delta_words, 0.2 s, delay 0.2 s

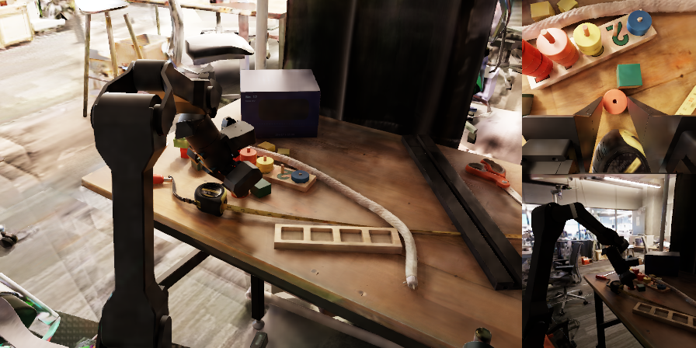R -45 502 826, 40 88 27, 57 -1 -82, 33. Camera 519, 0 50 87, 100 0 0

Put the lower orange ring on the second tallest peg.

R left 4 up 10 near 1 close 7
